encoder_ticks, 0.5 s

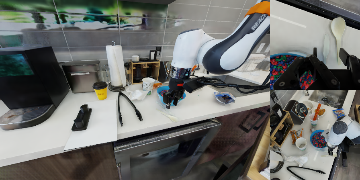R joints 15 21 18 -136 -17 155 47, 415 286 51, -1 -1 -100, 2 100 -1, 54. Camera 186 667 370, 74 -47 -49, -54 -84 0
2213,2285,2253,505,1852,3814,2586,54

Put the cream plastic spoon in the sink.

2243,2273,2260,467,1855,3846,2612,54
